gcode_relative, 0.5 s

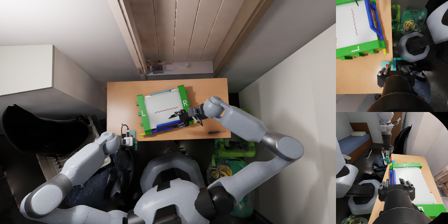R 388 -126 125, 6 70 -71, 100 -8 0, 45. L 355 132 47, -6 -16 -99, -96 28 1, 35. Camera 284 -81 1363, 13 -4 -99, -31 -95 0

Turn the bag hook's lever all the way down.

T1 G91 G1 X0.0 Y0.0 Z0.0 A0.0 B0.0 C0.0 S45.9
T2 G91 G1 X-10.9 Y5.5 Z10.5 A-0.1 B-0.2 C-0.2 S89.8
